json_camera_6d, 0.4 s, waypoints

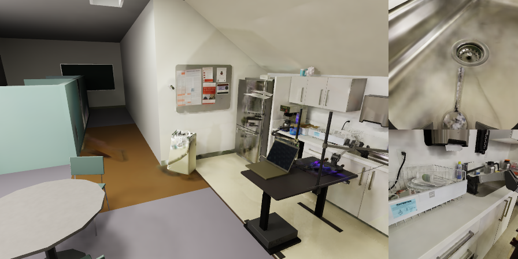R 2266 393 2772, 69 67 -26, -57 28 -77, 62. Camera 1067, 0 -96 -28
{"arm": {"position": [2.266, 0.393, 2.772], "rotation": [0.446, -0.684, -0.578, -0.569, 0.282, -0.773], "gripper": 0.062}}

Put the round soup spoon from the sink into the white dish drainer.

{"arm": {"position": [2.269, 0.433, 2.782], "rotation": [0.437, -0.698, -0.567, -0.574, 0.268, -0.774], "gripper": 0.063}}
